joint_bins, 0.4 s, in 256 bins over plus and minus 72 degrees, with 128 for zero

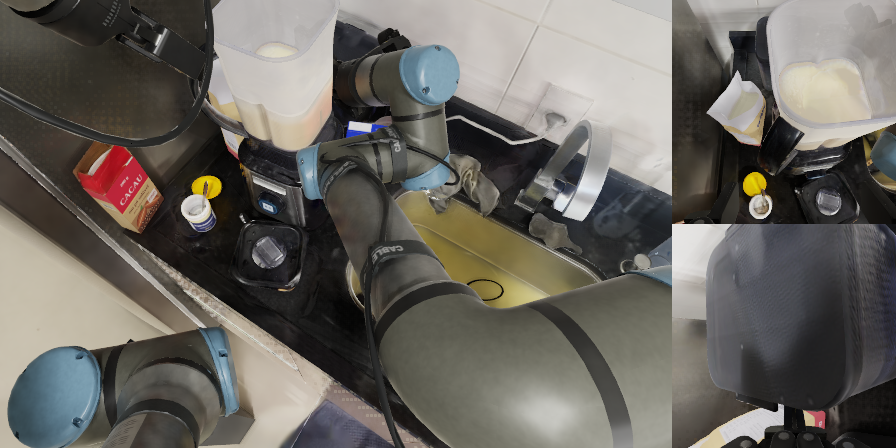R joints -42 -137 -72 -15 109 66, 634 342 322, 22 71 -67, -7 -67 -74, 0. L joints -45 -54 -111 -85 71 41, 374 363 581, 48 0 -88, 0 -100 0, 88. Camera 146 -5 939, 37 24 -89, 55 -84 0

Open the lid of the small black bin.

128 131 126 137 125 134 0 128 128 128 128 128 128 255
